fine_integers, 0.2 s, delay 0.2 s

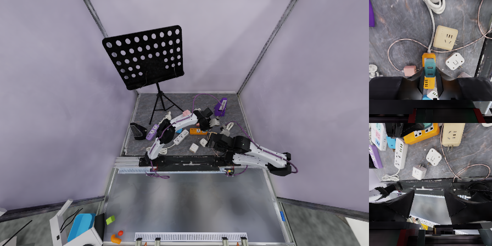R 77 -158 172, 42 27 -86, -20 -90 -39, 87. L 258 -139 93, -1 -51 -86, -100 3 -1, 26. Camera -151 35 941, 48 0 -88, 0 -100 -1
7743,-15847,17227,-27081,4012,-5567,8702,25845,-13894,9295,18812,-19540,5349,2642

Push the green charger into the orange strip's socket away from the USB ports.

7718,-15853,17207,-27092,4004,-5551,8744,25367,-13410,8276,18864,-19665,4889,1234
